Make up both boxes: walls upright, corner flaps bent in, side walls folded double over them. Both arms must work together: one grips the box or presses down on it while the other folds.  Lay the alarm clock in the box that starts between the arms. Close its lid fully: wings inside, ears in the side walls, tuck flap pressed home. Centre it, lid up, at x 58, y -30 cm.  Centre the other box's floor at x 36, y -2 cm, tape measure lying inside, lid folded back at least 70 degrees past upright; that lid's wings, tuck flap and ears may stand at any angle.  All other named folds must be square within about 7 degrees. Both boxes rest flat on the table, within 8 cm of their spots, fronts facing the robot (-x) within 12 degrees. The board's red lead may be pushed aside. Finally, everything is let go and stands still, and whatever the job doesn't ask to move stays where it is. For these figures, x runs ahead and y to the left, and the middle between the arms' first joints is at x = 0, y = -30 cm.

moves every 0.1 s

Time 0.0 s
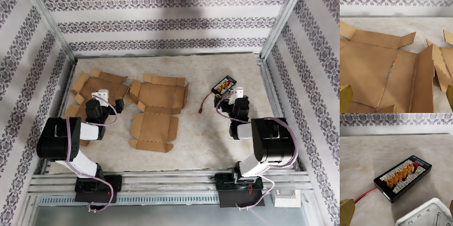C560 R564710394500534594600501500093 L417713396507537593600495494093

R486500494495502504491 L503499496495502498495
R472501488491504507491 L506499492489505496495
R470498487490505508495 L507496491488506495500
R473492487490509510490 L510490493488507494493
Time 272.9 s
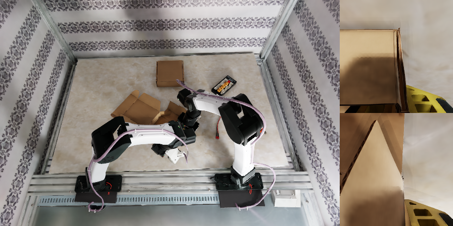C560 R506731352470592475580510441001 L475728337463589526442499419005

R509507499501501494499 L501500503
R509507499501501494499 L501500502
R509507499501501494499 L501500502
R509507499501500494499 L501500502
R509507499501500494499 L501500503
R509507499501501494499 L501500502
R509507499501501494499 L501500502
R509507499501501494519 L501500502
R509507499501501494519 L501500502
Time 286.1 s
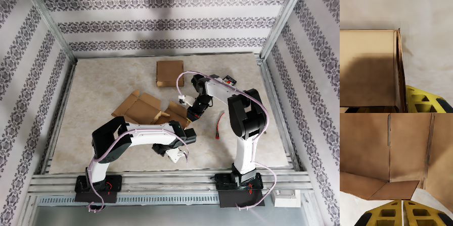C560 R515723369463591478551539577000 L475728338463589527441501419005

R474509503493501498500
R475509490492500498500
R478510487492501498500
R488510491493502498500
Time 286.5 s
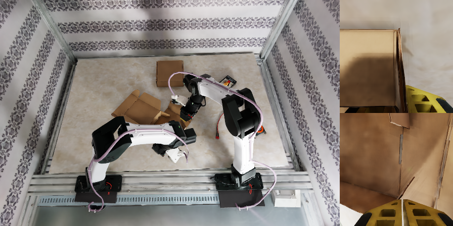C560 R508722367465591477550539577000 L475728338463589527441501419005

R494510496493502499500
R497510498494502499500
R498510499495501499500
R503499506495501499500
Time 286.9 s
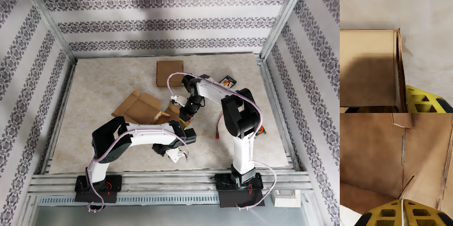C560 R507722367465591476552540576000 L475728338463589527441501419005

R508488514495500499500
R510477527498500498516
R513471535500500496516
R513483531499499494536
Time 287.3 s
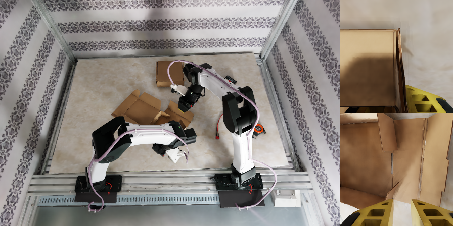C560 R507712379463591482552536577021 L475728338463589527441501419005

R512497520497498493525
R512509509494498492512
R511512506494498493500
R510509508496499495500
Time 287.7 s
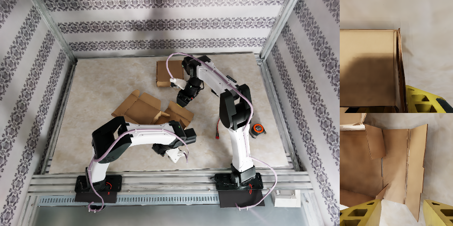C560 R507711384467593482553534578039 L475728338463589527441501419005

R509507508497499496500
R508507508497499496500
R508509508497499496500
R508510508497499496500
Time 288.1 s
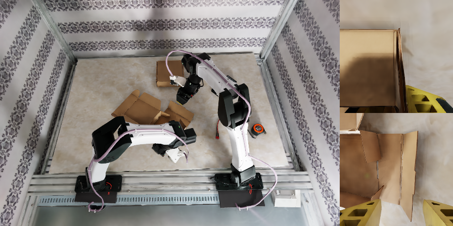C560 R507710387468593484554532578039 L475728338463589527441501419005

R508510507496499496500
R508510505496499497500
R508510502496499497500
R509511499496499497500
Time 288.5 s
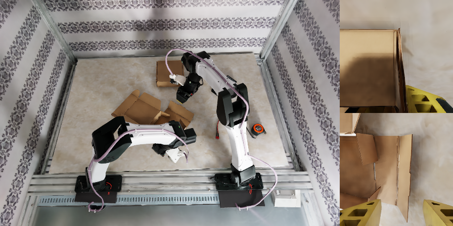C560 R507710389469594484554531578039 L475728338463589527441501419005

R508511499496499497500
R508511499496499498500
R507511499496499498500
R506509499497499498500
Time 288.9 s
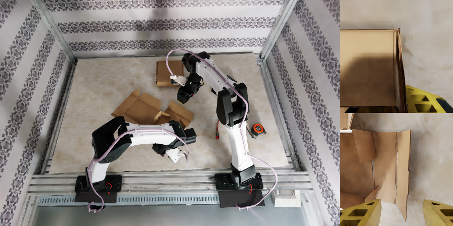C560 R509712388470594482554532577039 L475728338463589527441501419005

R504505500
hold
hold
hold
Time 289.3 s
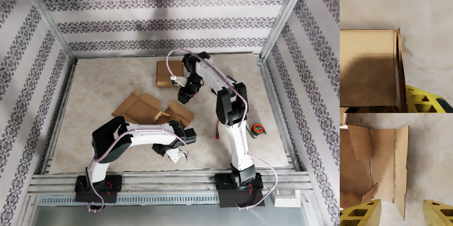C560 R509713388471594481554533578039 L475728338463589527441501419005

hold
hold
R505503489498500501489
R510506479497500502489
